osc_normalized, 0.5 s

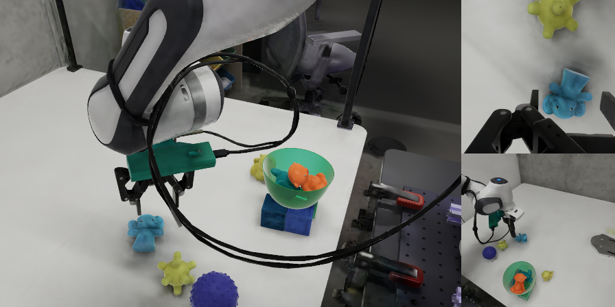R 592 78 123, 5 6 -100, 72 69 8, 68. Camera 259 519 640, 31 -75 -59, -93 -38 0

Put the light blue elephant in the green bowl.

[0.085, 0.070, -0.159, -0.004, 0.032, -0.154, -0.55]
